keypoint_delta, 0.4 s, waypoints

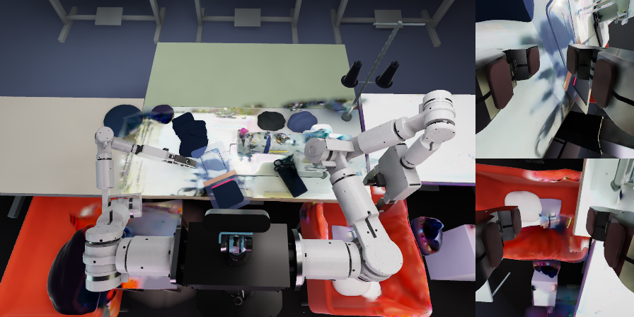R 516 1062 376, 1 100 -3, 0 3 100, 101. L -249 1347 659, 84 54 -2, 50 -80 -35, 49. Camera 1393, -1 89 46, 100 1 0

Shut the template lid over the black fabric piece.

R500500500500500500500500500 L500507501499501501504495497
